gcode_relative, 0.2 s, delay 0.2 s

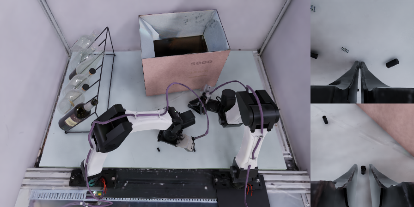R 360 -133 35, 41 90 -18, 91 -41 0, 19. L 178 8 13, 0 0 -100, -94 35 0, 3. Camera -183 9 954, 51 3 -86, 2 -100 -3

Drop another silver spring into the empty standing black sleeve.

T1 G91 G1 X-0.1 Y0.3 Z-2.5 A-1.0 B0.4 C0.0 S20.3
T2 G91 G1 X0.0 Y0.0 Z0.0 A0.0 B0.0 C0.0 S0.0
